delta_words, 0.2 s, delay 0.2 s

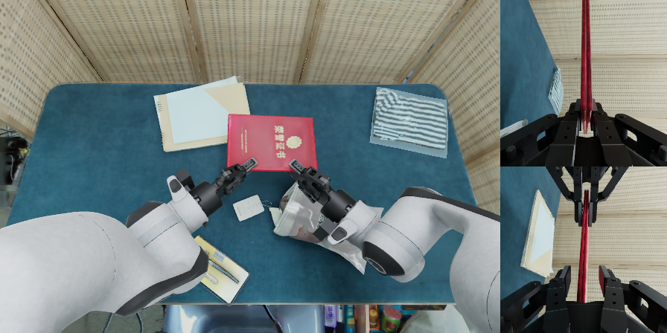R 118 676 256, -70 4 71, -3 -100 3, 35. L 5 677 265, 77 4 64, 3 -100 2, 9. Camera 871, 1 93 36, 100 -1 0

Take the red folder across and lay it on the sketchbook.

R right 66 near 26 tipnear 2 cw 4 open 1 L left 53 down 25 away 52 tipnear 6 ccw 3 tipright 1 close 9
